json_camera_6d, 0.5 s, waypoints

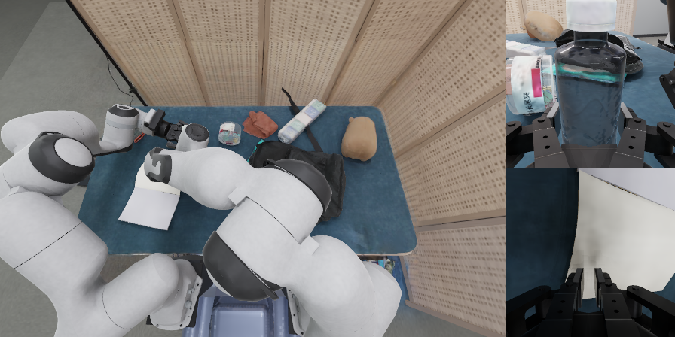R -312 -2 857, -45 32 83, -89 -13 -44, 12. L -268 -125 873, 93 34 13, -28 89 -36, 49. Camera 857, -1 -37 -93
{"right": {"position": [-0.312, -0.002, 0.857], "rotation": [0.035, 0.939, -0.343, -0.891, -0.126, -0.435], "gripper": 0.012}, "left": {"position": [-0.268, -0.125, 0.873], "rotation": [0.240, -0.300, -0.923, -0.275, 0.891, -0.361], "gripper": 0.049}}

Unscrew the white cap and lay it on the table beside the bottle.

{"right": {"position": [-0.281, -0.057, 0.756], "rotation": [0.295, 0.906, -0.304, -0.911, 0.170, -0.376], "gripper": 0.060}, "left": {"position": [-0.268, -0.125, 0.873], "rotation": [0.241, -0.299, -0.923, -0.276, 0.891, -0.361], "gripper": 0.009}}
